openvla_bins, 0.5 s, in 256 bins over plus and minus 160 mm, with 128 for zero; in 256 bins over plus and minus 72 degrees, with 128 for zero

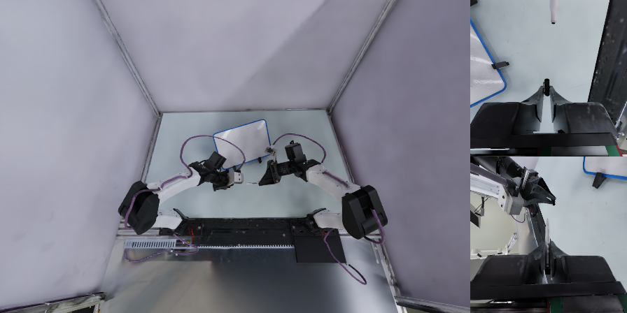R 118 116 858, -91 25 34, 31 -14 94, 9. L -46 148 931, 56 38 73, 3 88 -48, 11. Camera 948, -3 -51 -86

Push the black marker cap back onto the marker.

119 129 132 128 128 128 0 138 122 123 128 130 127 0
